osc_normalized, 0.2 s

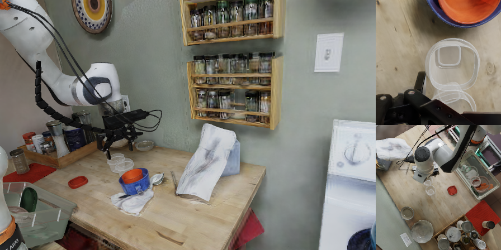R 450 69 103, -2 0 -100, -95 30 1, 87. Camera -92 -620 496, 78 53 -33, 53 -84 -9

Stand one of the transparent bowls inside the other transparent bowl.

[-0.003, -0.002, 0.000, 0.001, -0.001, -0.004, -1.00]
